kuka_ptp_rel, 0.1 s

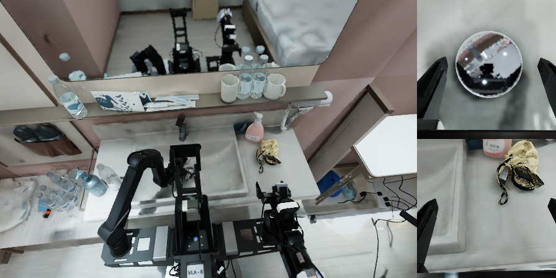R joints 2 -1 1 -2 -3 2, 137 -337 199, 95 1 -30, -1 -100 -5, 105. L joints -41 131 -43 -57 8 7, 347 36 -28, 55 -44 -71, -62 -78 0, 86. Camera -195 -47 1055, 57 -4 -82, -7 -100 0

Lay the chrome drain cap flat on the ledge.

R: GRIP(104.6)
L: PTP_REL {A1 0.04, A2 0.24, A3 0.07, A4 -0.23, A5 -0.01, A6 0.01}
L: GRIP(83.5)
